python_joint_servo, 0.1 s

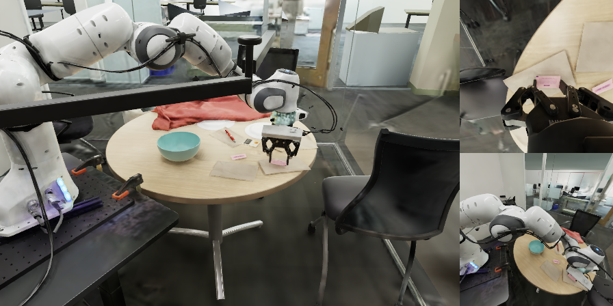R joints -26 67 -4 -64 6 132 -53, 664 -360 20, 0 0 -100, -34 94 0, 61. Camera -281 -802 632, 71 51 -49, 58 -82 0
arm.servo_j([-0.454, 1.171, -0.071, -1.111, 0.105, 2.300, -0.921])
arm.gripper.move(0.061)

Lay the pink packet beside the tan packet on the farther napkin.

arm.servo_j([-0.454, 1.171, -0.071, -1.111, 0.105, 2.300, -0.918])
arm.gripper.move(0.051)
